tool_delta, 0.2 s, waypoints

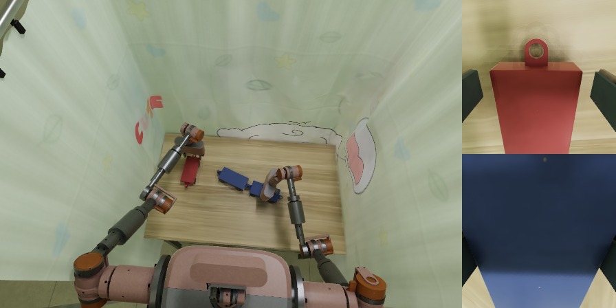R 178 1364 433, -15 99 5, -35 0 -94, 72. L -198 1334 620, 0 100 -1, 98 0 -18, 78. Camera 1399, 1 90 43, 100 -1 0

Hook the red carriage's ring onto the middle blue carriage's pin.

R500500500500500500482 L501501508500500500500
